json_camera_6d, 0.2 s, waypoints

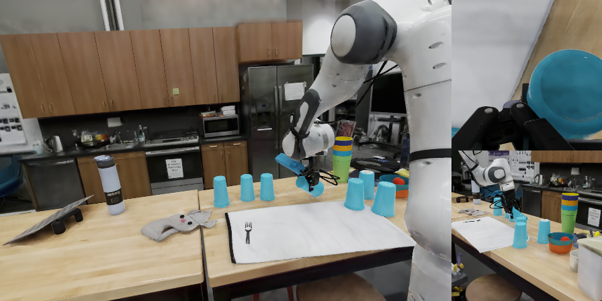R 350 155 948, 21 88 43, -39 -33 86, 57. Camera 494, -9 -97 -25
{"arm": {"position": [0.350, 0.155, 0.948], "rotation": [-0.895, 0.353, -0.273, -0.391, -0.326, 0.860], "gripper": 0.057}}

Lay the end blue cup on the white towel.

{"arm": {"position": [0.347, 0.169, 0.903], "rotation": [-0.801, 0.518, -0.301, -0.506, -0.317, 0.802], "gripper": 0.017}}
